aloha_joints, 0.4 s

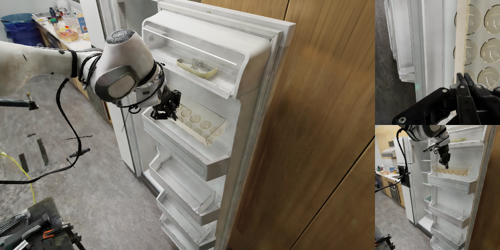R joints -6 3 3 -111 2 138 83, 674 -37 495, 41 0 -91, 91 4 41, 2. Camera 314 -539 974, 49 58 -64, 76 -65 0
[-0.108, 0.047, 0.047, -1.935, 0.029, 2.417, 1.450, 0.03]

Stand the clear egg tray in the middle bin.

[-0.106, 0.041, 0.046, -1.943, 0.034, 2.422, 1.438, 0.00]
